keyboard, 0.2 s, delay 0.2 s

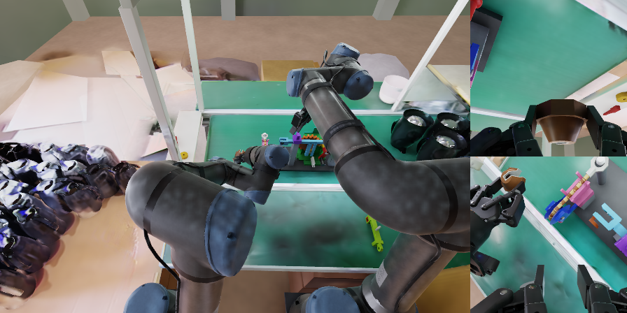R 225 619 659, -35 93 -11, 68 34 65, 34. L 23 764 651, -33 72 61, -88 0 -48, 51. Camera 914, -1 76 65, 100 1 0

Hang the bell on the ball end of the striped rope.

R> x1 L> d2 f2 w3 x40
